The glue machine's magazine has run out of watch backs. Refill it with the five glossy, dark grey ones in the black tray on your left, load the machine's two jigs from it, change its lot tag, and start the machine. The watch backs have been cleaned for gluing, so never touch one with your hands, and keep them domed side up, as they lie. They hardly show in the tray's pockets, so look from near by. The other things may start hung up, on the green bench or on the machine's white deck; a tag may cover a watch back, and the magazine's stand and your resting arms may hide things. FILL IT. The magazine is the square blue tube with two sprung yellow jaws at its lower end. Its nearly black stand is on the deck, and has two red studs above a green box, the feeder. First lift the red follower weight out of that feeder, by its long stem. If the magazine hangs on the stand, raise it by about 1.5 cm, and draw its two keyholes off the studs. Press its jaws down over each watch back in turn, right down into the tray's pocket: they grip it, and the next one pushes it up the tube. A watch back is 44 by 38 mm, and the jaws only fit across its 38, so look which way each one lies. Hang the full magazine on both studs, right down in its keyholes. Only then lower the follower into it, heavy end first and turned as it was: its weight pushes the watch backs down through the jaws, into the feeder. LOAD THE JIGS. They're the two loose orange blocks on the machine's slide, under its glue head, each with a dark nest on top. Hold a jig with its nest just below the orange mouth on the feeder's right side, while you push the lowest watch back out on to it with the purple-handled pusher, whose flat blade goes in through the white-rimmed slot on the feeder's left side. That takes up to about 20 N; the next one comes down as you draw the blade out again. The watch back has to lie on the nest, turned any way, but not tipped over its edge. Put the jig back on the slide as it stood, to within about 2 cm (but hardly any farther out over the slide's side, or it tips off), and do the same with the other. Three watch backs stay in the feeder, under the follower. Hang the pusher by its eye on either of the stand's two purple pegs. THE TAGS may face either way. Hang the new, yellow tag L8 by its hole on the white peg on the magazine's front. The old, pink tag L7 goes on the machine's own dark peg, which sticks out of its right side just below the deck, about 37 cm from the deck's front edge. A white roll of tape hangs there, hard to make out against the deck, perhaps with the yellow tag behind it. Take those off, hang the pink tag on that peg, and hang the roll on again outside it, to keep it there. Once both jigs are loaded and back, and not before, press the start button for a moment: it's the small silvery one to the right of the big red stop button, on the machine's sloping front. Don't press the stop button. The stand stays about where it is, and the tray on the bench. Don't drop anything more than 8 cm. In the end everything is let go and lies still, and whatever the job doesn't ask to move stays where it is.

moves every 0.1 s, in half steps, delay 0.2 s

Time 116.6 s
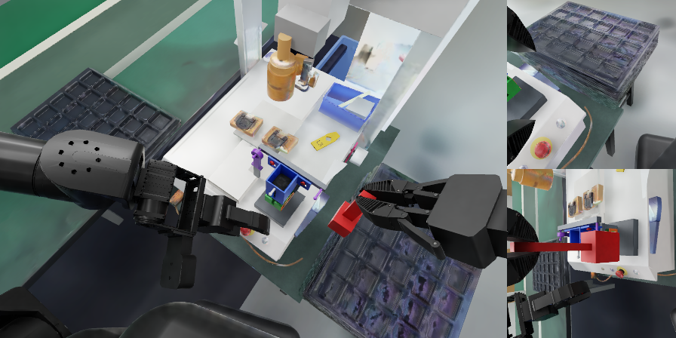C564 R541590284447573543438501421010e617563205 L502639283560580498421560513074e384561282

L481504563551518520500e516488508
L486496559547516518500e516490508
L489488560543514516500e513490508
L493484556542512514500e512492506
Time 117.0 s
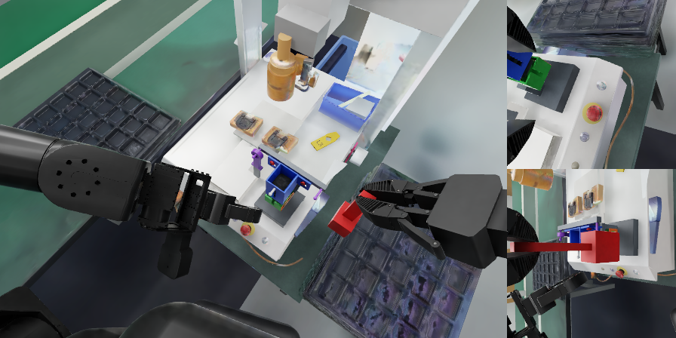C564 R541590284447573543438501421010e617563205 L497642297548585522417536544074e387559284

L495478555538510512500e512492506
L498478546531508510500e508494504
L499478540527506507500e508494504
L500480532523506505500e507494503
